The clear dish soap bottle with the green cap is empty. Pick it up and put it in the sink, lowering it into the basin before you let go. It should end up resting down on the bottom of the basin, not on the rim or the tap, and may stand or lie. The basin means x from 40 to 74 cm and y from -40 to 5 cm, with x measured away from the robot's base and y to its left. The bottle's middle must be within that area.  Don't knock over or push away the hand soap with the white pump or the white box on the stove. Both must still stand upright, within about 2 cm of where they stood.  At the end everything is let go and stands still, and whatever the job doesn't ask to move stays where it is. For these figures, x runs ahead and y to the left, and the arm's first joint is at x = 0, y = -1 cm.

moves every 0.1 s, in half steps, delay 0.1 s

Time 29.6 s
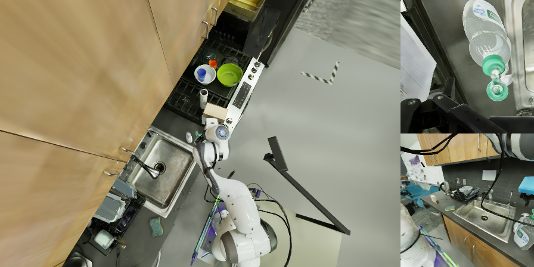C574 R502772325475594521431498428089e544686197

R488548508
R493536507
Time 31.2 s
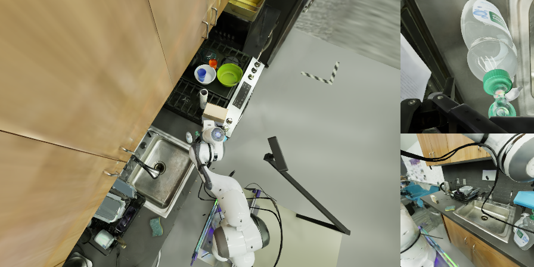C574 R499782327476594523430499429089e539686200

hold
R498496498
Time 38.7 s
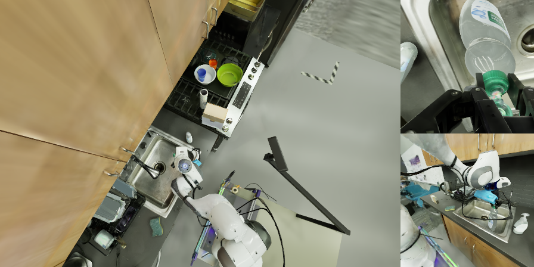C574 R460797291478595523430501429031e539685193

R482562501501498506490
R487552502503498507490
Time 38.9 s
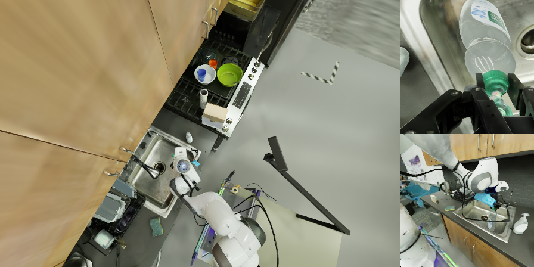C574 R458803291478595522429500429031e535685195

R493546503503498507490
R494542501503498505490
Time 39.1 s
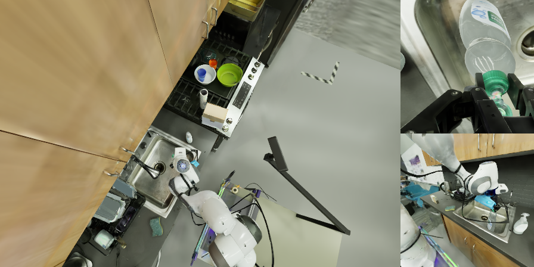C574 R458806291478595522429500429031e532686196

R496536499503498505490
R498528498503498505490
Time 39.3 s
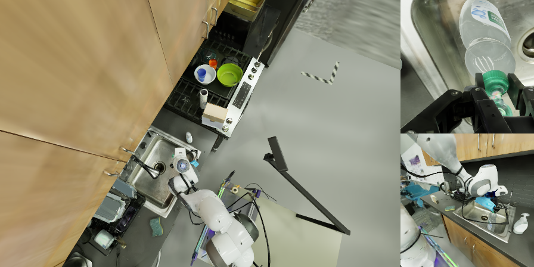C574 R457809291478595522429500430031e529686198

R500524498503498505490
R502520498505496505490
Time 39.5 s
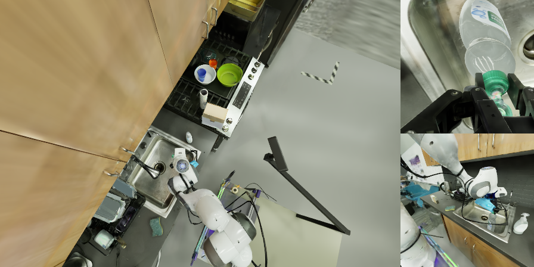C574 R457811291478595522429500430031e527687198

R502520498505496505490
R503520496505498507490
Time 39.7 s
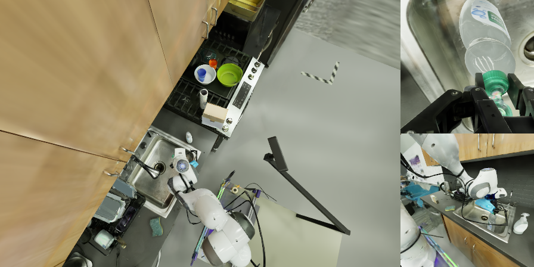C574 R457812291478595522429500429031e526687199

R503516496503498505490
R505510497503498505490
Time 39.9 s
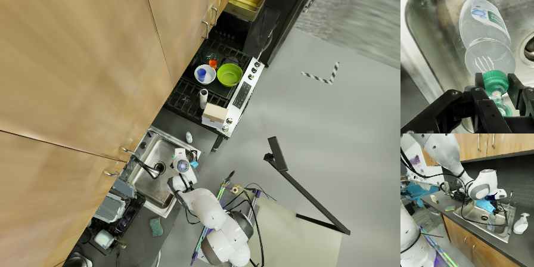C574 R457814291478595522429500429031e525687199

R505504497503498505490
R502500498505498505490
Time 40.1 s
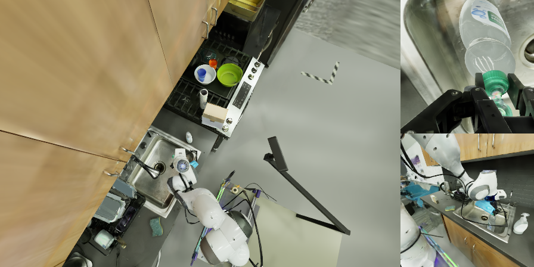C574 R457814291478595522429500429031e525687199

R503500496505498505490
R503500496505498505490
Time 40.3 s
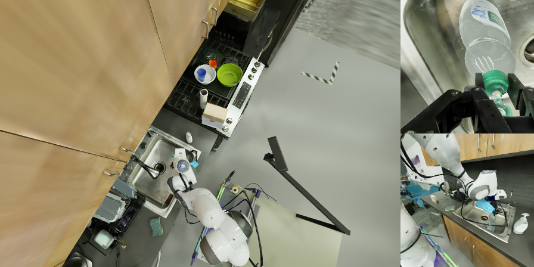C574 R457814291477595523430500429031e525687199

R505502495
R505500495
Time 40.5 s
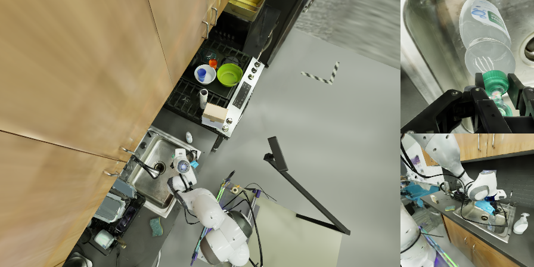C574 R457815292476594524430500429031e525687199

R505500495
R505500495
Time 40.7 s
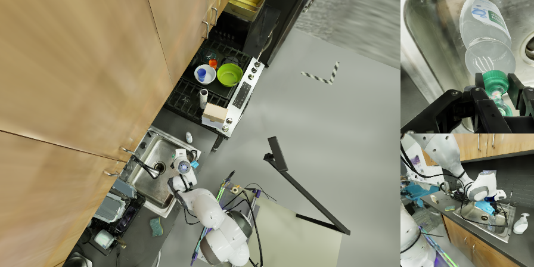C574 R457815292476594524430500429031e525687199

R503500494
R503500494
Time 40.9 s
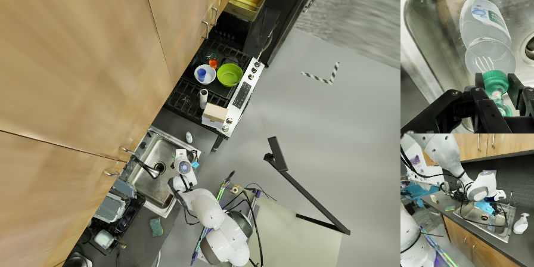C574 R457815291475594524430500429031e525687199

R501500496
R501498496498500500540
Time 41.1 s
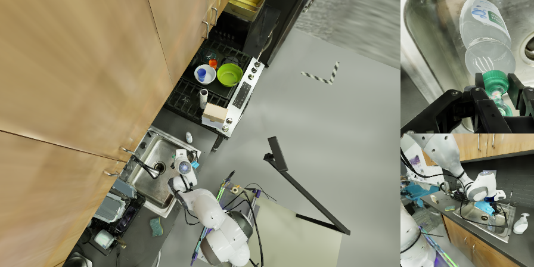C574 R457815291475594524430500429031e525687199

R500498498498500500540
R500496498498500500540
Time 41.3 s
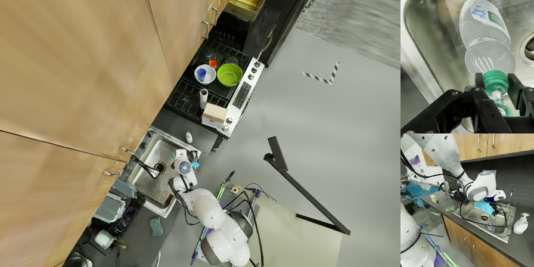C574 R457815291475594524430500429040e525687199

R500492498498500500540
R505472495500500500539
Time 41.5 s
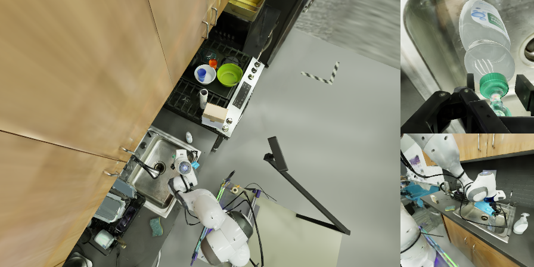C574 R458815291475594524430500429059e525687199

R510454492498500500530
R518422481498500500520
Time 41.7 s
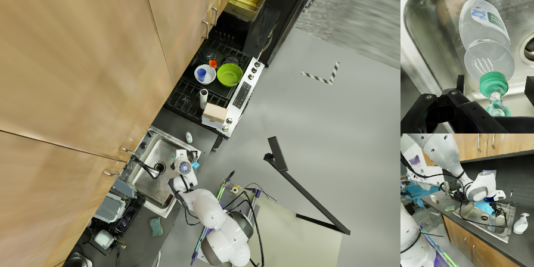C574 R458813291475594524431500428078e527687198

R528396473498502500510
R534382470
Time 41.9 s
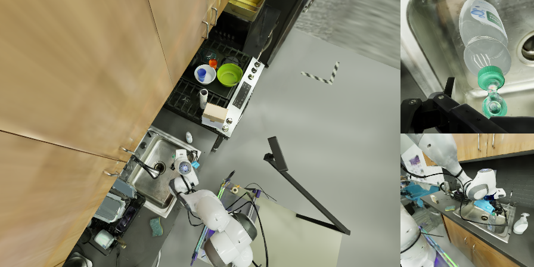C574 R458808289475594523432500427089e532686196

R539378467
R531410475500506500500
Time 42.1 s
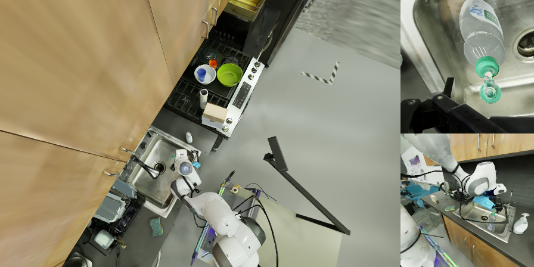C574 R460800288475594523432499427088e540685192

R521446484500506500500
R516478491500506498500
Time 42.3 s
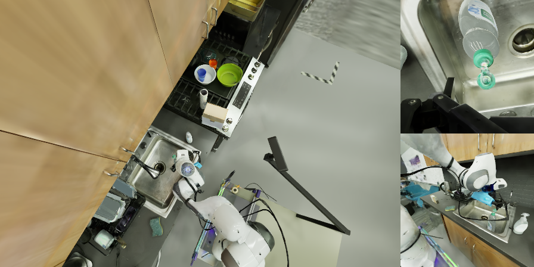C574 R462793286473593523432498427088e546685189

R511496498501506496500
R509500504501506494500
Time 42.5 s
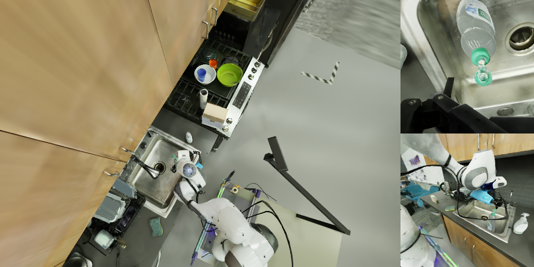C574 R462793285472593522432497427088e548685188

R507498505501506494500
R507496507501506494500
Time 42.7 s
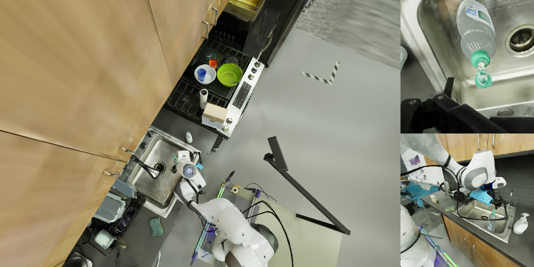C574 R462793285473594523432498427088e548685187

R505496507501504496500
R501496506
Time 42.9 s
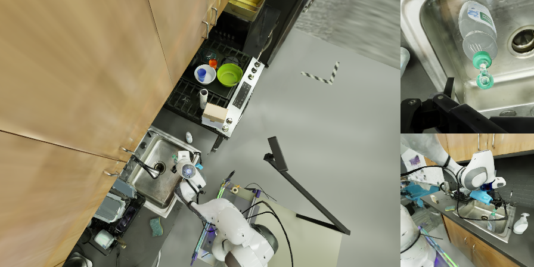C574 R463793285475594524431499428088e548685187

R499496506
R497496506
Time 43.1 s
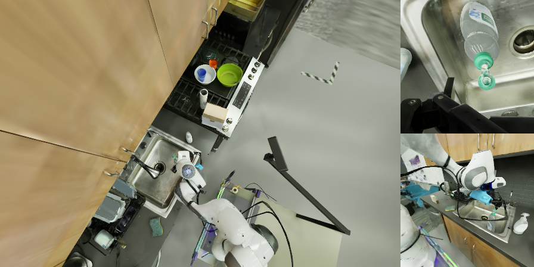C574 R463793285475594524430500428088e547685187

R497496506
R497498504
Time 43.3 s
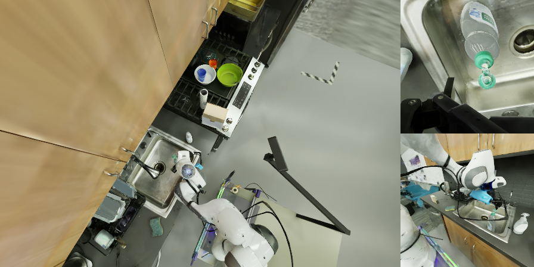C574 R463793285475594524430500428088e547685187

hold
hold
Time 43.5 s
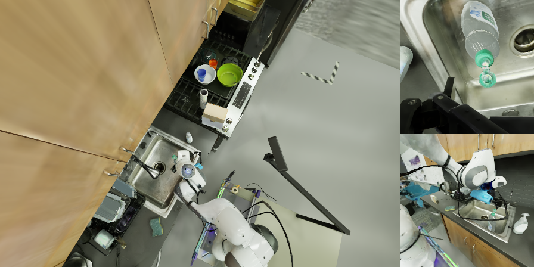C574 R463792285475594524430500429088e547685187

hold
hold
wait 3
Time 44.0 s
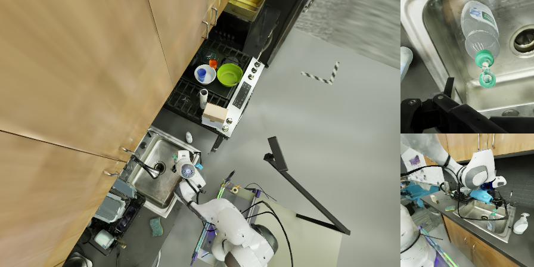C574 R463793285475594524430500428088e547685187

hold
hold
